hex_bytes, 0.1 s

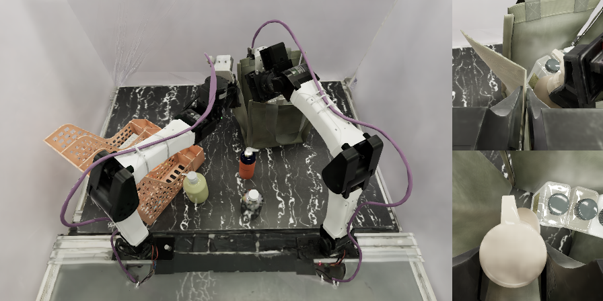R 104 606 583, -24 70 67, 91 -8 42, 46. L 20 564 570, 35 18 92, 92 -23 -31, 3. Camera 846, -2 86 51, 100 2 0

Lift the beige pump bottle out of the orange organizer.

80E80889A80B81C7FAFCE800800800800800800FFF
